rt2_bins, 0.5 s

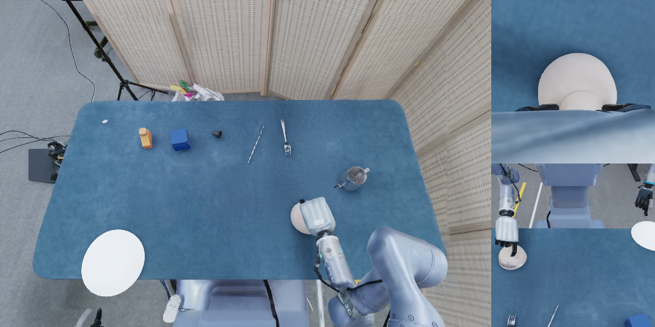R 362 -236 63, 2 0 -100, 93 38 2, 47, tips -14 99 108, -31 142 133, -29 79 78, -42 81 65, -57 77 56. L 67 422 43, 98 16 -13, -13 -2 -99, 43, tips 13 88 119, 30 126 144, 31 72 91, 42 74 73, 59 72 65. Camera 226 -25 849, 38 2 -93, 3 -100 -1

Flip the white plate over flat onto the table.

0 128 128 128 128 128 128 255 128 128 128 128 128 128 128 128 128 128 128 128 128 128 128 129 128 115 130 121 114 155 128 128 128 128 128 128 128 128 128 128 128 128 128 128 128
